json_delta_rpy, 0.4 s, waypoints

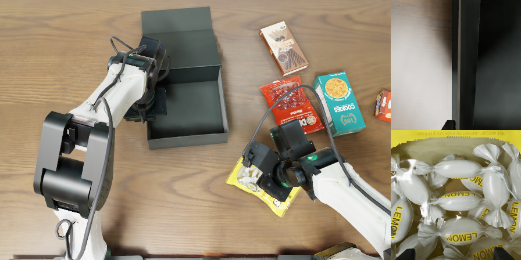R 210 -140 37, 11 20 -97, 83 -55 -2, 44. L 366 150 45, 1 1 -100, 9 -100 -1, 3. Camera 34 47 903, 33 -2 -95, -1 -100 2

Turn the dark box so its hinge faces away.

{"right": {"position": {"x": -3.6, "y": -3.0, "z": -3.6}, "rotation": {"roll": -0.8, "pitch": 1.5, "yaw": 0.0}, "grip": 0.00}, "left": {"position": {"x": -1.0, "y": -4.9, "z": 0.0}, "rotation": {"roll": -0.8, "pitch": 0.7, "yaw": -0.9}, "grip": 0.00}}
